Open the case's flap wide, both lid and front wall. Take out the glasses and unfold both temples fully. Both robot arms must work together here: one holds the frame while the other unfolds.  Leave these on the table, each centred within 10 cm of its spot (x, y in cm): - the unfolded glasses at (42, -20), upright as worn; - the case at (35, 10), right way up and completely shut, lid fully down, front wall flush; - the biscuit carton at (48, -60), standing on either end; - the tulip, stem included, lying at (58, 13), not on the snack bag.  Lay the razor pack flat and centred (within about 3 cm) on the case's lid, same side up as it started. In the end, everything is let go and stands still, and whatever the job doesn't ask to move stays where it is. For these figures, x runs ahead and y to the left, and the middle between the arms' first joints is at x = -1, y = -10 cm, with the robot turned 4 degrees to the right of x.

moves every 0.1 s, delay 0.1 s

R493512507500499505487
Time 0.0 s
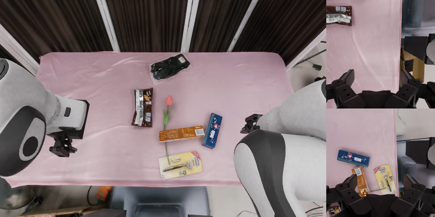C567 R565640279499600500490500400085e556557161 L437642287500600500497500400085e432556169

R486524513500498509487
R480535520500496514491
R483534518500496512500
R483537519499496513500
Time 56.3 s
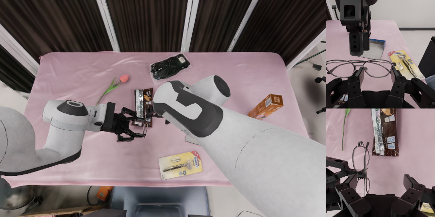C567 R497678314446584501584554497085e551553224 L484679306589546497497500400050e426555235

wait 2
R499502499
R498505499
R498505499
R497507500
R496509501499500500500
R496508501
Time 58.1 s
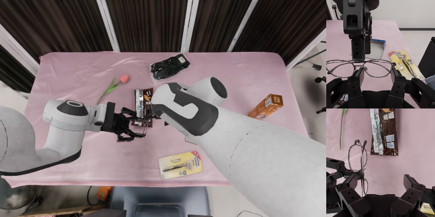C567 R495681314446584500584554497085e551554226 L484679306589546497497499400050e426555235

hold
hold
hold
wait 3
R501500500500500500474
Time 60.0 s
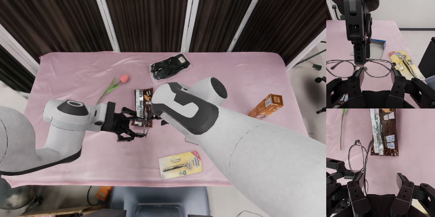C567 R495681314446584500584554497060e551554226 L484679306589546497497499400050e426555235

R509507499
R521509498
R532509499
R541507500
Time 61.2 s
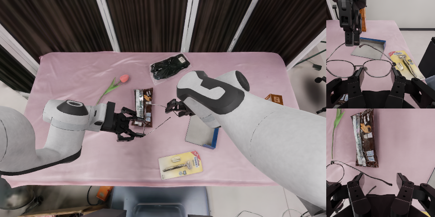C567 R514684327446584504584554499060e555557232 L484679306589546497497499400050e425555235

R499502514495499500500
R500500508495499500500
R501499492496500499500 L502501497
R501499476496500499500 L502501497
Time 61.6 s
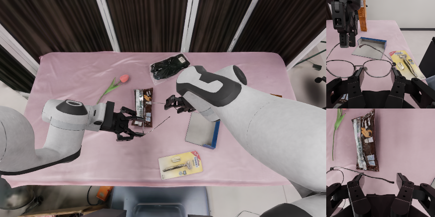C567 R513684329446584503584554499060e555558235 L484679307589546498498499400050e425555235

R501499475496501500500 L502501497
R500497463497501500500 L501501498
R499493456 L499502499
R498491463 L499501499
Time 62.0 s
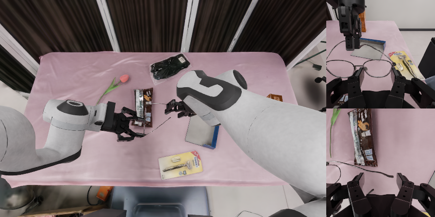C567 R514686322446584500584554497060e555557233 L484679306589546497497499400050e426555235

R499491458
R499491455
R500492463
R500493459
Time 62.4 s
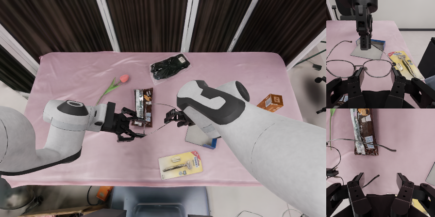C567 R513685311445584500584555496060e555554225 L484679306589546497497499400050e426555235

R499493456
R499493465
R499494471
R499493479
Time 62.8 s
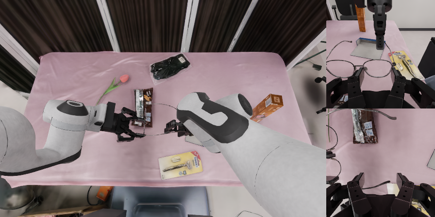C567 R513685301445584500584554496060e554551218 L484679306589546497497499400050e426555235

R499494486
R498495491
R500481508 L499501502
R501467523 L498501503
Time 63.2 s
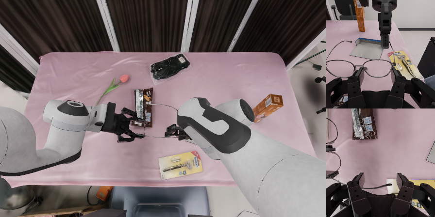C567 R514684299446584501584554496060e554550214 L485679305589546496496499400050e426555235

R507448524 L498501503
R512435520
R527451511497502496500
R539472504495505490500
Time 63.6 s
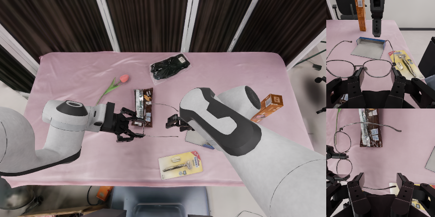C567 R516671307447585503585553499060e555550211 L484679306588547497497499400050e426555235

R538491497494506489500
R539506495493507488500
R540515495493507487500
R545520497494508485500
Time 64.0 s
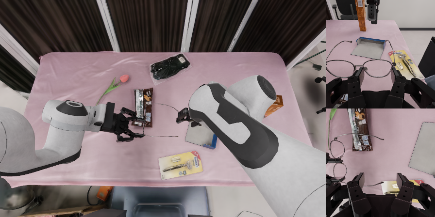C567 R528670308457590503590544492060e556549207 L484679306588547497497500400050e426555235

R534516499496507489500
R535517500496507488483
R538519501496508487483
R544522503496509485486
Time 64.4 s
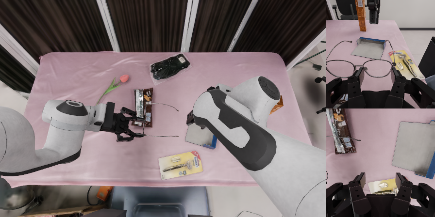C567 R538675308467594503593533486047e556549209 L484679306588547497497500400050e426555235

R534517502497507489495
R535518502496507488500
R539519503496508487500
R542520504496508486500
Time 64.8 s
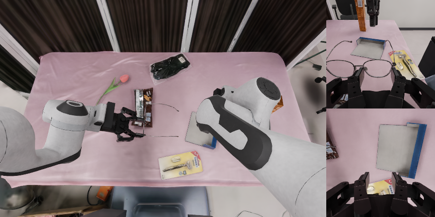C567 R548680309479598503596522480042e557550212 L484679306588547497497500400050e426555235

R535517504497507489500
R531516504498507490500
R527514504498507491500
R525512504498506491500
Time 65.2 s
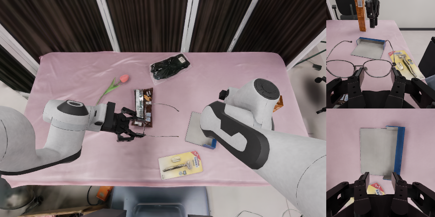C567 R557684309488599502596512475042e559550215 L484679306589546497497499400050e425555235

R523510504498505492500
R521509504498505493500
R518507505499505494500
R517506505499505494500
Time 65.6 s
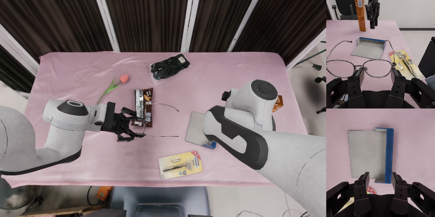C567 R562687309494600501596506472042e560551217 L484679306589546497497499400050e425555236

R516506505499504495500
R516506505499504495500
R516506506499504495500
R513505506499504496500
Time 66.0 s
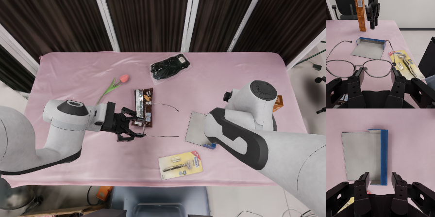C567 R565688309497600501596503471042e560551219 L484679306589546497497499400050e425555236

R510503505499503496500
R508502505499503497500
R507501505500502497500
R507501504500502498500
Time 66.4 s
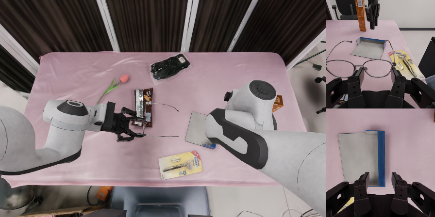C567 R566689310498600500595502470042e560552219 L484679306589546497497499400050e425555236

R507501504500502498500
R506501504
R504502503
R502501502
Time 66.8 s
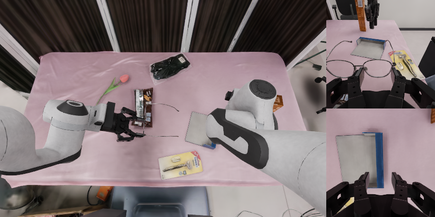C567 R567689310499600500595501468042e561552220 L484679306589546497497499400050e425555236

hold
hold
hold
hold
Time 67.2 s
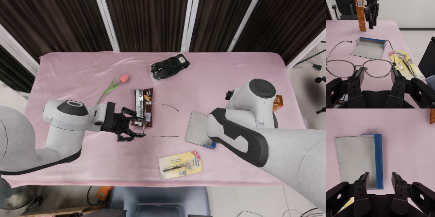C567 R567689311500600500595500468042e561552222 L484679306589546497497499400050e425555236

R499512500
R499525502500498500500
R499537502
R499545502499497500500
R499548502
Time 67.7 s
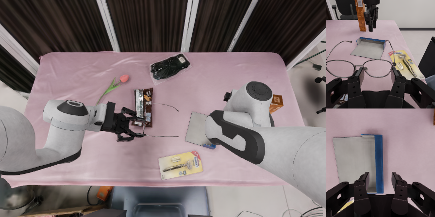C567 R567696312500600501595500470042e562554227 L484679306589546497497499400050e425555236

R499548504499497500500
R499537505
R499528505
R499515505
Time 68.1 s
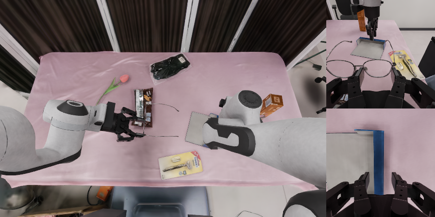C567 R567708311500600500596500472042e564559236 L484679306589546497497499400050e425555236

R499506504
R499501503
R499498502
R499499501500500500460
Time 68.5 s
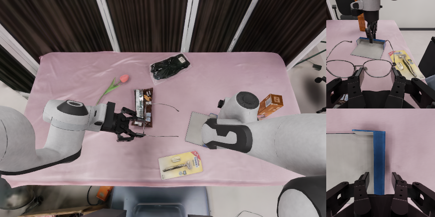C567 R567710312500600500596500472042e565560239 L484679306589546497497499400050e425555236

R499499501500500500460
R499500500500500500461
R500500499500501500471
R500500499500501500480
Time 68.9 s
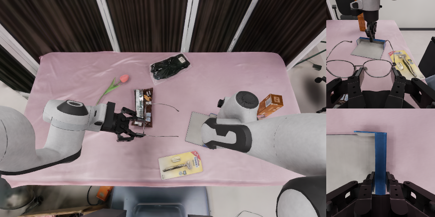C567 R567710313500600500596500472019e565560239 L484679306589546497497499400050e425555236

R500500499500500500481
R500485499500500500481
R500470499
R500455499
R499458497
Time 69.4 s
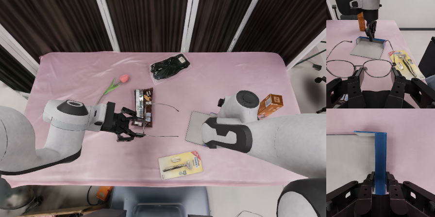C567 R568707314500600501596500472019e564559236 L484679306589546497497499400050e425555236

R498452495
R496450492
R495447491
R496457491
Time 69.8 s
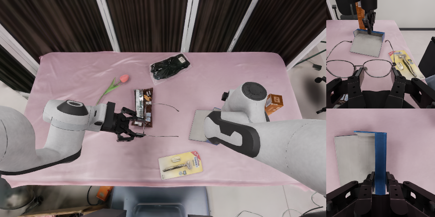C567 R568694315501600501596499471019e562555228 L484679306589546497497499400050e425555236

R496455491
R496453491498498502490
R496449491498498502490
R496458492498498502490
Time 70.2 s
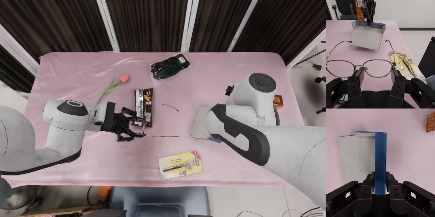C567 R568683314502600501595499470019e560551219 L484679306589546497497499400050e425555236

R495456492498498502490 L502514497501495500490
R495455492498497502490 L503529494501491500490
R494450492498497503490 L505543492502487499490
R494458493498497503490 L505539492502489499490
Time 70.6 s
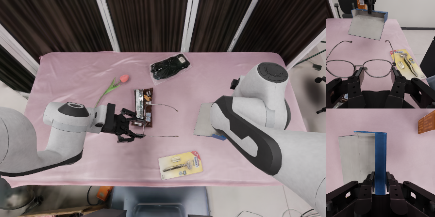C567 R569671314502600501595498470019e559550211 L484683305588547502502500400050e425556237

R494471493498497503490 L510543492502489498490
R494484492498497502490 L513544495502488498490
R494494492498497502490 L516545497502487499490
R494497492497497503490 L528539497501491499490
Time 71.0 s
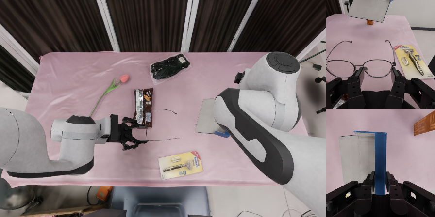C567 R569664314502600502595499470019e558549206 L487694303588547512513501401050e422559243

R494498492497497503490 L538531498501495499490
R494497492497497503490 L546524501501497499490
R495497495498498502490 L537517504
R497496497 L535516505
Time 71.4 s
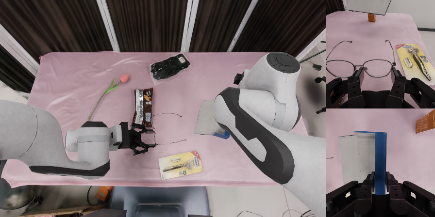C567 R567665313500600500596500471019e558549206 L497701301588546514516501401050e421564251

R500496499 L531517506
R502497499 L529518506
R502498500 L527518505
L520515504
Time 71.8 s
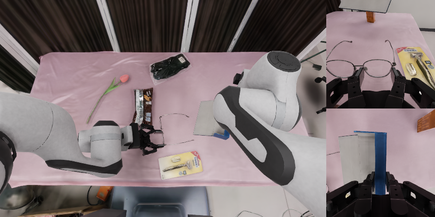C567 R567664312500600500596500472019e558549206 L505703301588546515516502401050e423568256

L513517504
L507518504
L504519504
L503519504
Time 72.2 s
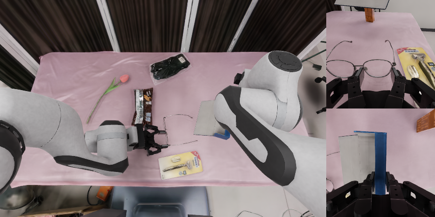C567 R567663312500600500596500472019e558549205 L508706301588546515516502401050e423571259

L503519503
L504519503
L504519503
L504516503
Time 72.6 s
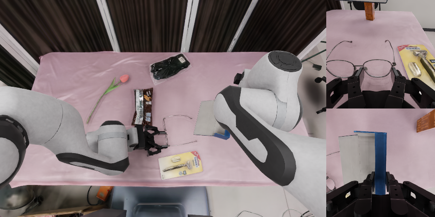C567 R567663312500600500596500472019e558549205 L508709301588545515516502401050e422573262

L504513503
L503510503
L503509503
L503507502
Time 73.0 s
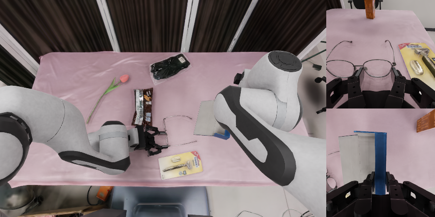C567 R567663312500600500596500472019e558549205 L508711302588546516517502401050e422575264

L502505501
L501503500
L500500500
hold
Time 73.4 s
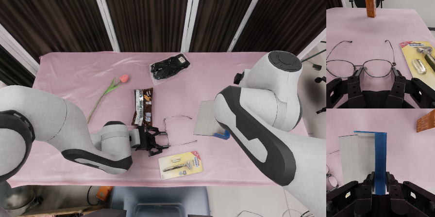C567 R567663312500600500596500472019e558549205 L509712302587546517518502402050e421577265

hold
L500500500499500500514
L500500500499500500510
L500500500499500500510
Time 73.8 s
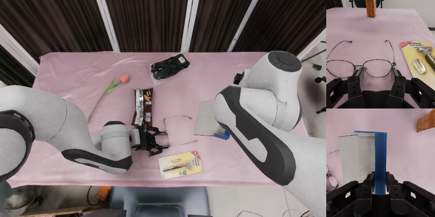C567 R567664312500600499596500472019e558549205 L509712302587546517518502402055e421577265

hold
L491498498
L482496497
R486501498501499500490 L476490496
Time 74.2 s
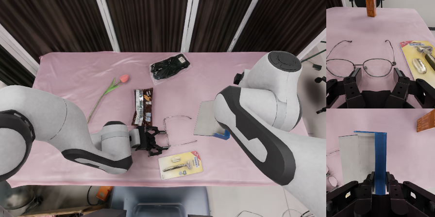C567 R567664312500600499596500472019e557549206 L508713303587546517518502402060e421577265

R471502496501498500490 L472485493
R457504493501497500490 L471479490
R462504492 L477478490
R460504490501497500490 L477470488
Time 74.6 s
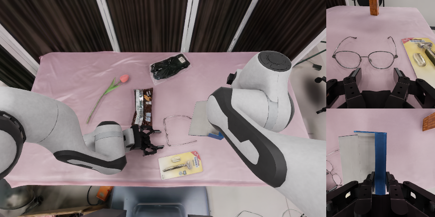C567 R558664312500600499597500474019e557549205 L501711303586547519520502402060e418574262

R461504489 L475464487
R458504488502497500490 L471458485
R467503489 L475463485
R465502489502498499490 L470470483499503501500
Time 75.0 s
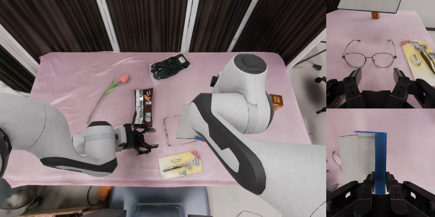C567 R545666310499600497597500477019e555549205 L494704303587546519520503402060e419568255

R463502489503498499490 L466476482499504502500
R458503489503497500490 L461480481498505502500
R466502490503498500490 L467483483498504501500
R465503490503498500490 L464486484498504502500
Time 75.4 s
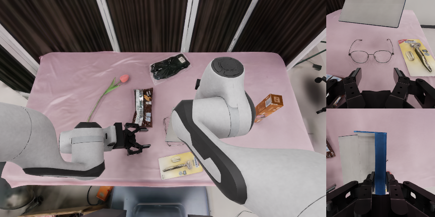C567 R534666307500600497598499480019e553549205 L485700301586549517518504402060e420562247

R465503491503498500490 L462489483497504502500
R459504491503497500490 L458491482497505502500
R467504493503498500490 L466491483497504501500
R464506493503498500490 L464491483497504501460
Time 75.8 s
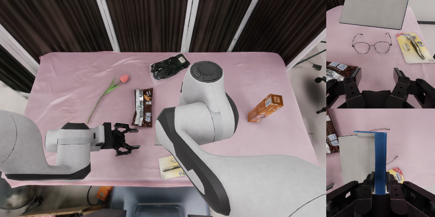C567 R523667304501600498598499482019e552549204 L474700300584552515515504401060e419560243

R462507494503498501490 L463492482497505502460
R457507494502497501490 L459492482497505502460
R465506496502498501490 L467491484497504502460
R462506497502498501490 L466491484497504501461
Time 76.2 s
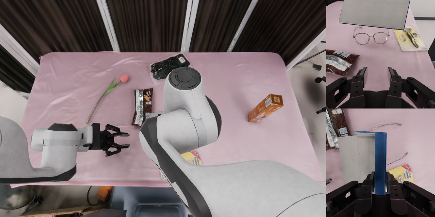C567 R511668301501600498599499484019e551549205 L462700298583555513513504401030e417559241

R460506498502498501490 L465491484497505502470
R455506498502497501490 L461491484497505502480
R463505499502497501490 L468490487497504501489
R462506499502497500490 L467490487497504501500
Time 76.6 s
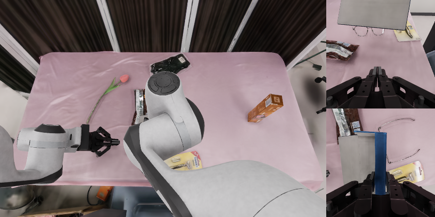C567 R499669299500600498599500486019e549550208 L451700296581558510510504401001e415558238

R461506500502497500490 L465491487497504501500
R457507500502496500490 L460491486497505502500
R465506501502497500490 L468491487497504501499
R463506501503497499490 L467491487496504501499
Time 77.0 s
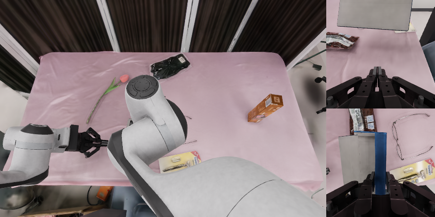C567 R488670297499600497599500489019e547551211 L440700295579560508507504400001e413558237

R461507501503497499490 L466491486496504501499
R455507500503496499490 L461492486496505502499
R463506500502496500490 L468492487496504501499
R461507500502496500490 L469496488496504501499
